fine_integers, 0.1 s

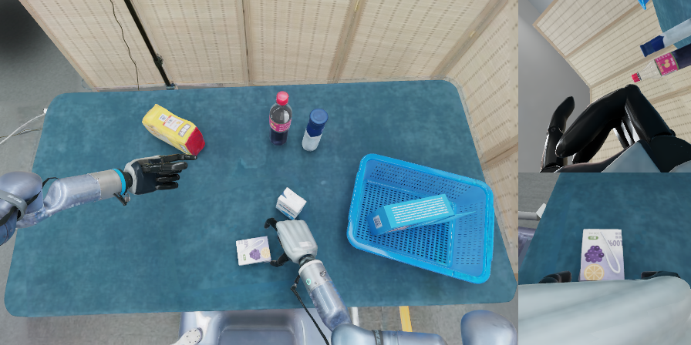R 329 -48 68, -11 70 -71, 99 16 0, 85, tips -18 78 133, -26 148 141, -30 78 91, -45 81 82, -56 79 62. L 495 145 241, 32 -92 23, 54 -1 -84, 82, tips 14 78 133, 28 146 141, 27 78 85, 41 83 72, 58 79 64. Camera 235 -29 875, 35 2 -94, 1 -100 -2
32909,-4762,6805,-15952,-18747,-6644,8493,-1761,7808,13307,-2603,14844,14069,-3000,7771,9056,-4541,8084,8202,-5615,7919,6184,49453,14546,24058,1571,16185,-18553,8197,1360,7788,13303,2763,14648,14090,2743,7763,8524,4146,8266,7208,5752,7881,6387

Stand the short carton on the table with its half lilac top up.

32726,-3938,4504,-15984,-18740,-6623,9332,-1752,7850,13278,-2615,14764,14080,-3000,7771,9056,-4541,8084,8203,-5615,7919,6184,49464,14554,24062,1550,16183,-18541,8880,1345,7852,13254,2770,14586,14098,2743,7763,8524,4146,8266,7207,5752,7881,6387
